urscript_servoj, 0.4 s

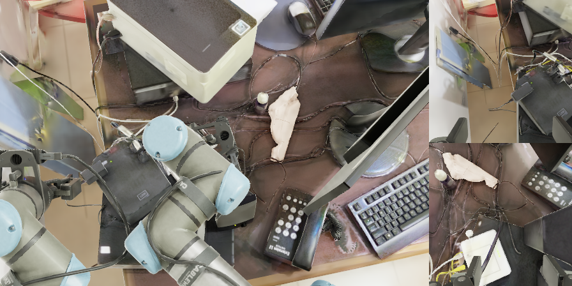R joints -44 -80 -100 -94 74 121, 427 -63 337, 14 -27 -95, -96 -26 -6, 67. L joints -45 -53 -109 -85 72 41, 370 261 444, 50 3 -87, 1 -100 -3, 87. Camera 82 -57 1462, 33 -1 -94, -4 -100 0
servoj([-0.7745, -1.4011, -1.7426, -1.6477, 1.2934, 2.1107]) # right
rq_move(61) # right
servoj([-0.7869, -0.9222, -1.9068, -1.4905, 1.2618, 0.7118]) # left
rq_move(1) # left

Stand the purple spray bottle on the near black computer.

servoj([-1.0048, -1.5160, -1.8646, -1.2730, 1.2515, 1.5957]) # right
rq_move(60) # right
